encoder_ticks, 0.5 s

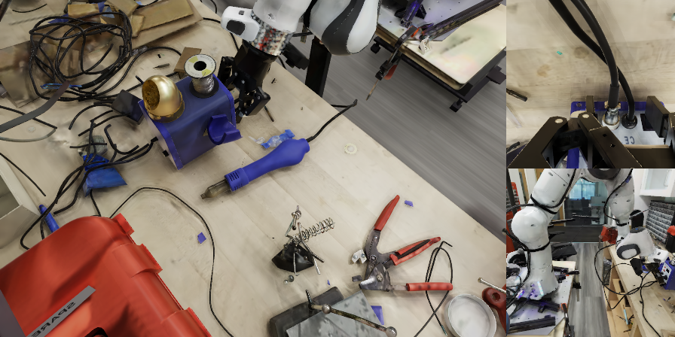R joints 11 36 -2 -130 21 199 -7, 632 30 24, 52 -6 -85, 10 99 0, 54. Camera 901 413 653, -30 -34 -89, -74 67 -1
2168,2455,2027,568,2288,4311,1972,54

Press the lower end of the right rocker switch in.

2171,2466,2021,590,2288,4301,1972,53
